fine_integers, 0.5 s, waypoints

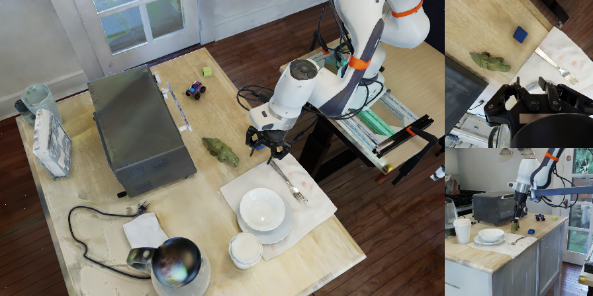R 500 86 101, 25 0 -97, -55 83 -14, 55. Camera 898 475 1015, -29 -45 -85, -84 54 1
50005,8572,10083,-8544,27677,-1067,5455

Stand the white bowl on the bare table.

54606,12926,10015,-3300,29890,-3503,5419
